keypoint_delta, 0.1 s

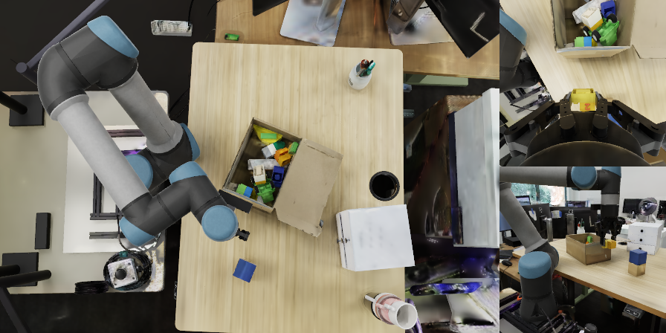R -67 1298 41, 0 100 0, 91 0 -41, 45. Camera 1436, 0 99 16, 100 0 0

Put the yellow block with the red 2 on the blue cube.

R499497500539500483465499516
